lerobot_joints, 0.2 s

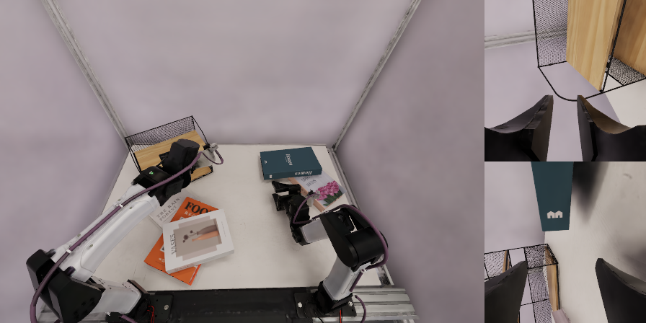R joints 17 104 27 60 10 86, 416 -180 72, 96 9 -27, -26 -16 -95, 71. L joints -32 85 84 -34 -42 56, 391 222 308, 86 24 -46, -39 -28 -88, 27. Camera -68 1 836, 64 -4 -77, -2 -100 3
{"right_j1.pos": 16.6, "right_j2.pos": 103.7, "right_j3.pos": 26.7, "right_j4.pos": 60.2, "right_j5.pos": 10.5, "right_j6.pos": 85.8, "right_grip.pos": 81, "left_j1.pos": -32.4, "left_j2.pos": 84.5, "left_j3.pos": 83.8, "left_j4.pos": -33.7, "left_j5.pos": -41.6, "left_j6.pos": 56.0, "left_grip.pos": 31}

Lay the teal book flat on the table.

{"right_j1.pos": 18.6, "right_j2.pos": 107.7, "right_j3.pos": 29.7, "right_j4.pos": 61.5, "right_j5.pos": 22.8, "right_j6.pos": 89.2, "right_grip.pos": 82, "left_j1.pos": -32.4, "left_j2.pos": 84.5, "left_j3.pos": 83.8, "left_j4.pos": -33.7, "left_j5.pos": -41.6, "left_j6.pos": 56.0, "left_grip.pos": 31}
